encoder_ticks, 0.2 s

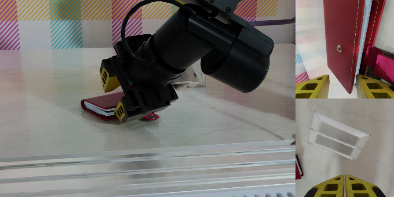R joints 29 110 98 -72 1 6, 340 -118 140, 9 4 -100, 39 -92 0, 0. L joints -81 126 79 -70 -47 -36, 166 32 30, 66 43 -61, -51 -35 -79, 30. Camera -373 65 197, 94 -14 -30, -14 -99 0
2381,3305,3165,1227,2055,2119,0,1127,3486,2942,1254,1519,1634,30

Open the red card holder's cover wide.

2381,3305,3165,1227,2055,2119,0,1128,3468,2960,1214,1502,1650,30
